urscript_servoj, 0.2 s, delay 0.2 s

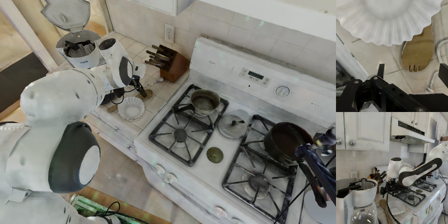R joints 0 11 12 -113 -20 135 62, 637 99 88, 23 -15 -96, 59 81 2, 81. Camera 133 -242 779, 52 19 -83, 35 -94 0
servoj([0.0030, 0.1897, 0.2163, -1.9775, -0.3549, 2.3518, 1.0889])
rq_move(23)

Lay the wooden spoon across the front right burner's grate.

servoj([0.0439, 0.2767, 0.2102, -1.8689, -0.4204, 2.2990, 1.2088])
rq_move(24)
